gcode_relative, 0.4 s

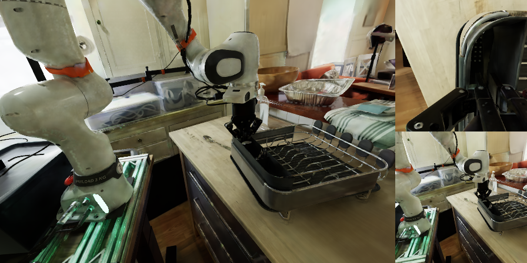R 478 64 133, 0 -1 -100, 100 8 0, 14. Camera 288 -452 452, 5 90 -43, 99 -11 -11

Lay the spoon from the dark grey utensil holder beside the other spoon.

G91 G1 X1.1 Y0.0 Z-0.7 A0.0 B-0.2 C0.0 S0.5
